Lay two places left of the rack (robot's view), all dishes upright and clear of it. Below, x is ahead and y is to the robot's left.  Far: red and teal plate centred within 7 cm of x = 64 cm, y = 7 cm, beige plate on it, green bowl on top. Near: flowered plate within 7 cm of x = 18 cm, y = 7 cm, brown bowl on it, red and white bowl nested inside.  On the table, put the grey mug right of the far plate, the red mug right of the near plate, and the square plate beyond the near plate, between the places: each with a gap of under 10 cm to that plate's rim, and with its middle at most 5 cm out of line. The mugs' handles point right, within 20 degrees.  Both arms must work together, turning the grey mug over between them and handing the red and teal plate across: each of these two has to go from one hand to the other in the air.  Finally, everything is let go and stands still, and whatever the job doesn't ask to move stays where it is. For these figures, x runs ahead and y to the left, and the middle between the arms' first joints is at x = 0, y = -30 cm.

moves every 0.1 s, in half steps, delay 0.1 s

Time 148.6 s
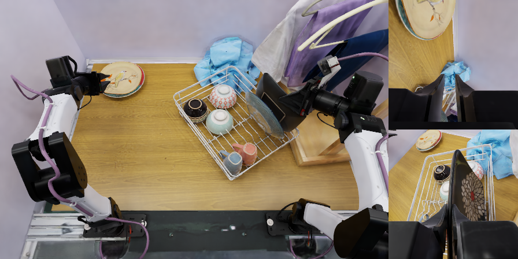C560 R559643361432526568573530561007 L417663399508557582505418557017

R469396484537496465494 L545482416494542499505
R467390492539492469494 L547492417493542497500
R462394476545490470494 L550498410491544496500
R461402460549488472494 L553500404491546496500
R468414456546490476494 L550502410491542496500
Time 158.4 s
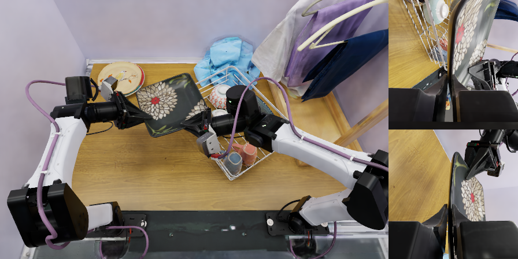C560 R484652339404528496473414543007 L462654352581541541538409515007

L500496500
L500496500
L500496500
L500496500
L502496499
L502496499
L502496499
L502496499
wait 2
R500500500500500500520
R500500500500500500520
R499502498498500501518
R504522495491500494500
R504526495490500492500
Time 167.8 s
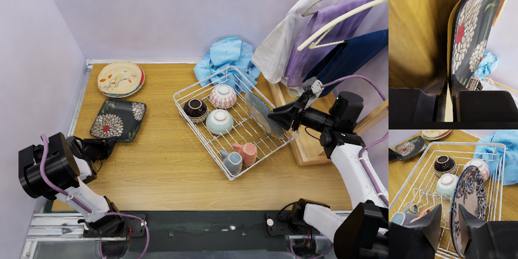C560 R556658358423518561564515576027 L416709363513548587507412547007

R491536512491506501500 L510512482
R491534512491506501500 L510512482
R494534513491506501500 L509512485
R496530509491508501500 L507512489
R498526508492508502500 L505510490
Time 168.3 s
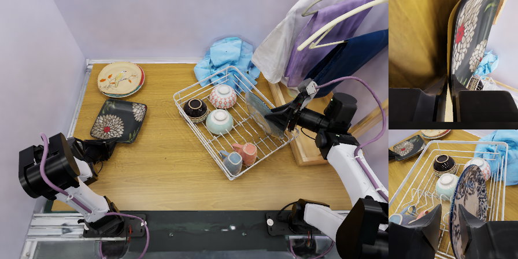C560 R554661359423518561564515576027 L416710362512547587508412546007

R499522506492508502500 L505510492
R499520506492506502500 L503510493
R500520504491506501500 L503510493
R500520504493506500500 L503510493
R499520503493504500500 L503510493
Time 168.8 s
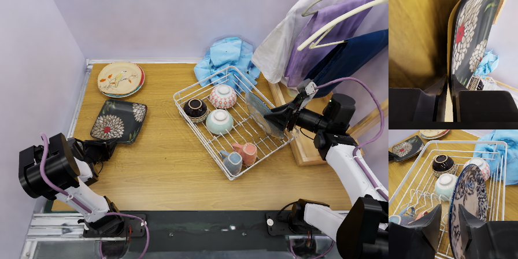C560 R554662360424518562565515575027 L417710362512547587508412546007

R499516503494504501500 L501510494
R501508502 L501510494
L501510494
L501510494
L501508494
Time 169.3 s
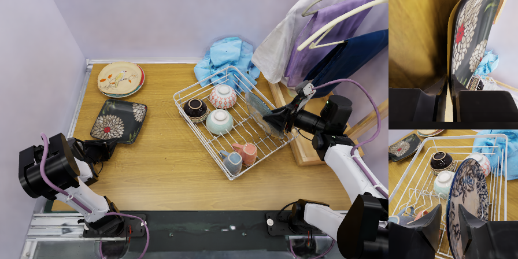C560 R554664360425520563566518573027 L417710362512547587508412546007

L501508494
L501508494
L501508494
L501508494
L501508494
L501508494
L501508494
L501508494
L501508494
L501508494
L502508496
L502506496
L501506497
R499498498500498500473 L500506496497498499524
R499498498500498500473 L500506496497498499524
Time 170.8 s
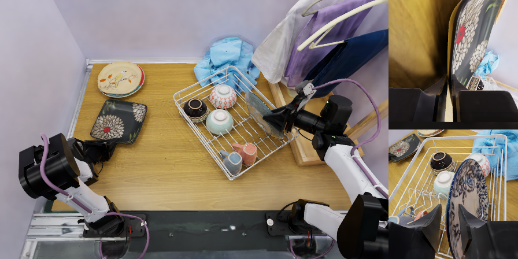C560 R554664360425520563566518573022 L417710361512547587507412547007

R499498498500498500483 L501504497500500500522
R500500500500500500493 L497506499
R497500499500500500493 L498510497499502506500
R498500501500500500493 L498510497497502507500
R500500500 L498510497498502508500
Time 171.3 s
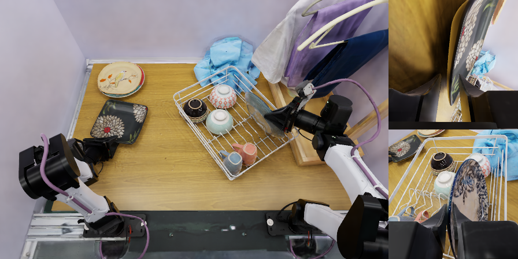C560 R554664360425520563566518573008 L417709362513547587504412547029

R512492509496500505493 L496498479498502508509
R524486516493500511493 L492484460500502507509
R527470516491498515493 L490470442500502507512
R526454519491500515493 L487460437501504509506
R512436512493500511493 L490416464505508511500
R499416503497498507493 L495376489508512514500
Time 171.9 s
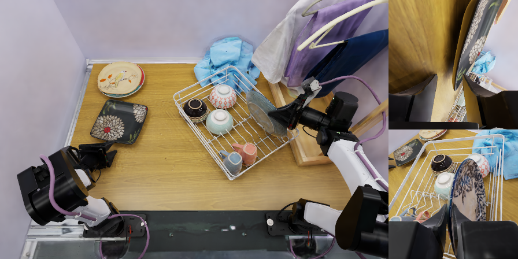C560 R558663362424519563565525571008 L416707352511551585499414552041

R485394495503496505493 L500346507511514514500
R475374490508496502493 L497332514512514516500
R462360481513496499493 L501340513513520518500
R454352474517496497493 L507350512515526524500
R431360460520498490493 L509364518523532533506
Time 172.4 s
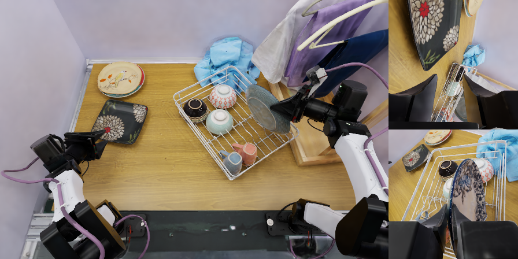C560 R555650360423521561564530570008 L415681352512549586505413549041

R417372450521502485493 L507374524531536542506
R412396449523502484493 L506390525534536545512
R421412452524504485493 L504400526536536546508
R438424468527508486493 L502402527537534545506
R463432490527512490493 L502416527534530540500
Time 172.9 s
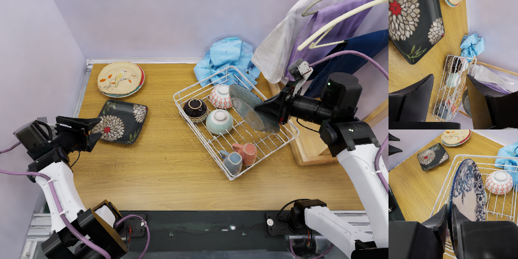C560 R536637348420525555560522577007 L417666352518546587521412542054

R458436493535502492493 L502412529535532542509
R452436494547494497493 L501406532537534545509
R452432494551490499493 L501406532539532544507
R440440490559480501493 L502394534544536548509
R437448494564474505493 L504390533545538550508
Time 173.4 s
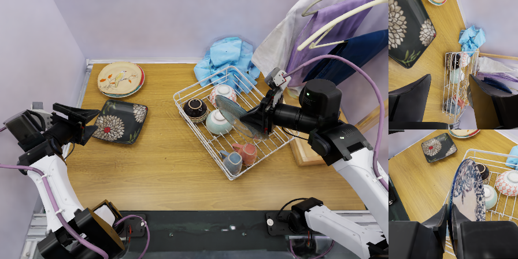C560 R526639341419531549555514582007 L417657354524541588537412531063

R429456495571470505493 L504380537548542555514
R419456491572464507493 L506374536550544558509
R415448491576460509493 L509378534550546558515
R412444495577460514493 L510380531547546558509
R410444495578458516493 L509406525541536548506
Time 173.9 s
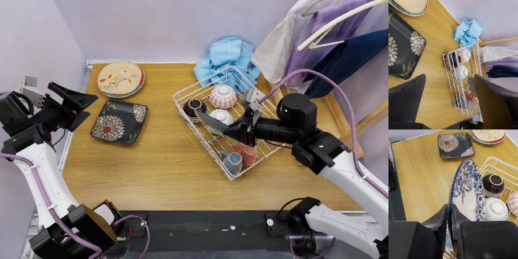C560 R513647333410528534535497594007 L418643358533533588558419509083

R407446489576456517493 L507432519534526536500
R404444486576452517493 L506456513528518527500
R403442484575452519493 L501462513525514522500
R402448478574450520493 L501460516525512522500
R400456468568446519493 L501460516524512520500
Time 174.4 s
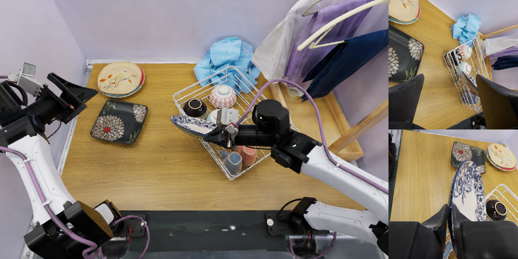C560 R499653330405525517510473596007 L419638359538531587565424498086

R423450470554456519493 L498460515523510519500
R424456472549458519493 L495462515522508517500
R420456474547460518493 L494472513517504513500
R424456479542464519493 L495484510510500508500
R416460479544464518493 L495492508505498504500
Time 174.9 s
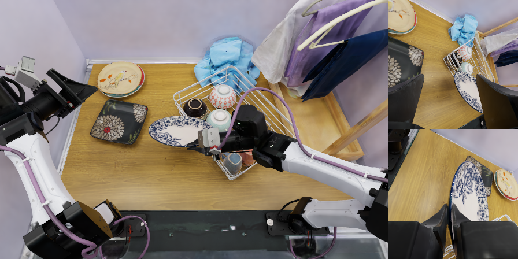C560 R487659324403526497485456588007 L420633360541526588570430488086

R416460486548466520493 L496496505
R414454494549468522493 L497500502
R409456497552468524494 L496502500
R405450498555466527494 L497504499
R399446496557466531494 L497504499
